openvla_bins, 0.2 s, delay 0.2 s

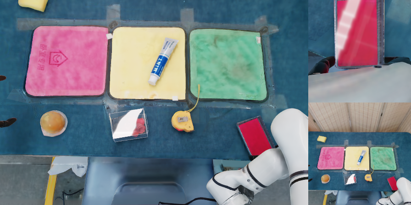R 357 165 828, -14 -12 98, 95 -31 10, 85, tips -13 75 144, -19 147 150, -26 80 94, -40 82 78, -56 83 70. L -382 -4 666, 50 -27 82, -7 -96 -28, 101, tips 17 70 144, 29 160 145, 28 79 83, 42 83 73, 66 78 80. Camera 871, 1 -27 -96

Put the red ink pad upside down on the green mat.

131 108 114 115 145 108 171 128 128 128 128 128 128 128 128 128 128 128 128 128 128 128 128 128 128 128 128 128 255 128 128 128 128 128 128 128 128 128 128 128 128 128 128 128
